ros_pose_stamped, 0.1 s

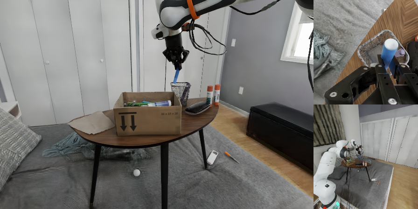R 758 49 195, 19 -37 -91, -92 -38 -4, 16. Camera 44 593 300, 82 -48 -32, -51 -86 -1
pose: {position: {x: 0.7576, y: 0.0495, z: 0.1946}, orientation: {x: 0.810, y: -0.546, z: 0.186, w: 0.101}}
gripper: {position: 0.0159}

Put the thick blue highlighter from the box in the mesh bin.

pose: {position: {x: 0.7600, y: 0.0401, z: 0.2141}, orientation: {x: 0.817, y: -0.525, z: 0.202, w: 0.123}}
gripper: {position: 0.0003}
